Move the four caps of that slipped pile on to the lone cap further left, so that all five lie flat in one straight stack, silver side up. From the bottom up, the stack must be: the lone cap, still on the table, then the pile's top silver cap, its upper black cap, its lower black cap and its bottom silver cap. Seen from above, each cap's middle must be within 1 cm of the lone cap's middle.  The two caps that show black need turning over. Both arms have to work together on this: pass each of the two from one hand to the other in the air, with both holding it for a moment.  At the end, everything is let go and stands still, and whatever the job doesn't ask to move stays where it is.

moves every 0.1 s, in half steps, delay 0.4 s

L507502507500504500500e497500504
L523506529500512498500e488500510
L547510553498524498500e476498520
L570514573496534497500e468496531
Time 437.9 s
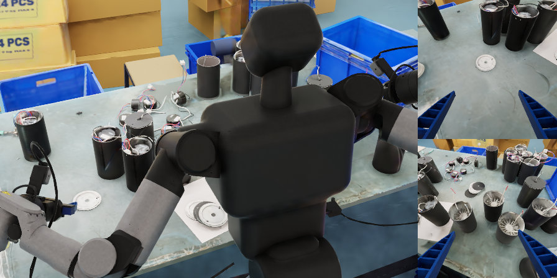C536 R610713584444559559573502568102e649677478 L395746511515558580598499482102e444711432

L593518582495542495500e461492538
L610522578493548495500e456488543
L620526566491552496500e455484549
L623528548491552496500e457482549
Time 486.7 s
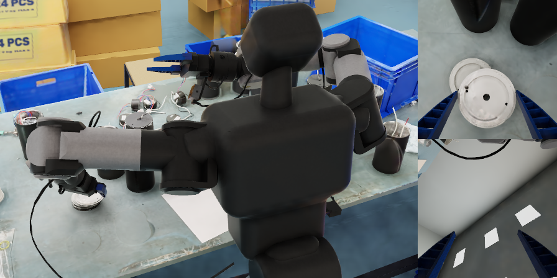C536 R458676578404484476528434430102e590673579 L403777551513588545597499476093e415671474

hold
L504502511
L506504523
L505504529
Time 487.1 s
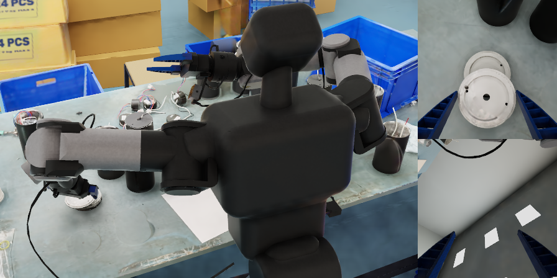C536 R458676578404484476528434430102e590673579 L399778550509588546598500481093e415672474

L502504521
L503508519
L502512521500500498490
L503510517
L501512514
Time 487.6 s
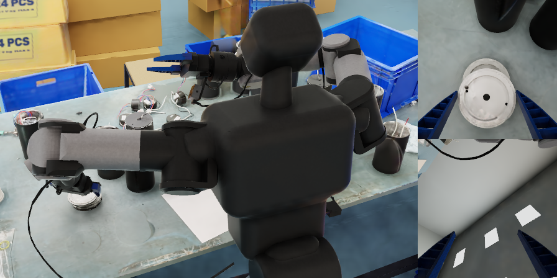C536 R458676578404484476528434430102e590673579 L400778554509588546598500481093e415673477

L501518514
L501516508
L498512502
L496508499
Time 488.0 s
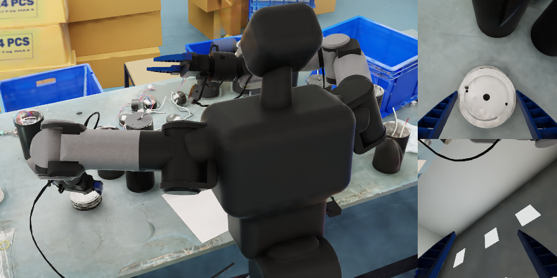C536 R458676578404484476528434430102e590673579 L401780558510588546598499481093e415676480

hold
L498500502500500500514
L498500502500500500510
L500500502500500500507
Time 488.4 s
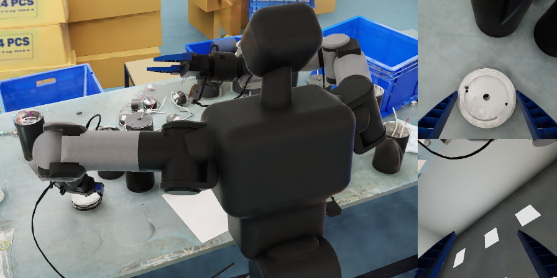C536 R458676578404484476528434430102e590673579 L401783559510588546598499481093e415678481

hold
hold
hold
hold
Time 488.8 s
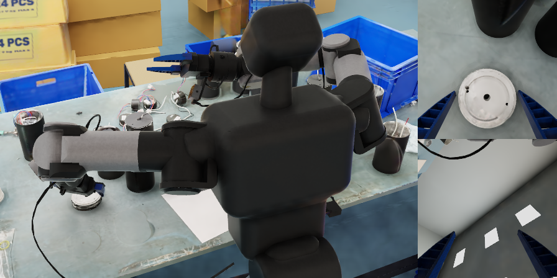C536 R458676578404484476528434430102e590673579 L401784559510588546598499481100e415679481

hold
L500482500
L500464500
L492434499
L487416494
L482410497
L486412500
L490426500
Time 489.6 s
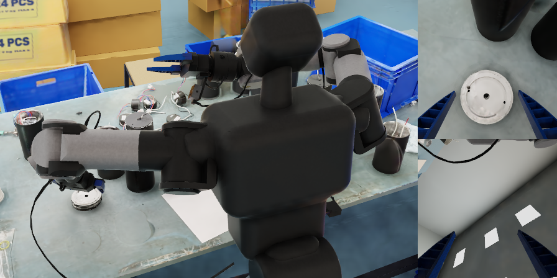C536 R458676578404484476528434430102e590673579 L401780560510588546598499481101e415676481

L490440500
L496470501
L498488502
hold
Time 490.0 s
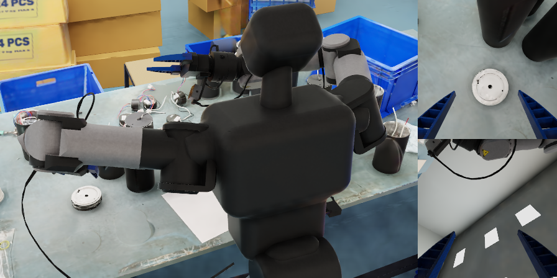C536 R458676578404484476528434430102e590673579 L399763558510588546598498481101e415666475

hold
hold
hold
hold
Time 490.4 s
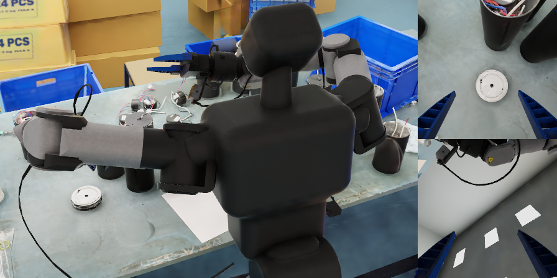C536 R458676578404484476528434430102e590673579 L398756558510588546598499481101e416663473

hold
hold
hold
hold
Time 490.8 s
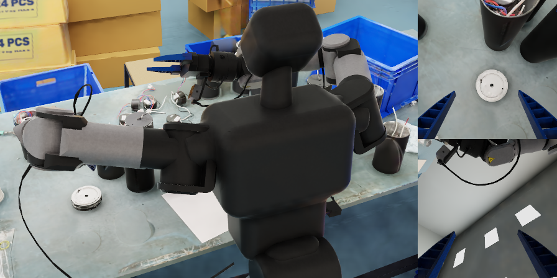C536 R458676578404484476528434430102e590673579 L398756558510588546598499481101e416663473

hold
hold
hold
hold
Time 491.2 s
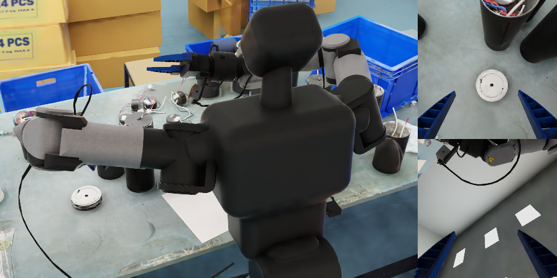C536 R458676578404484476528434430102e590673579 L398756558510588546598499481101e416663473

done
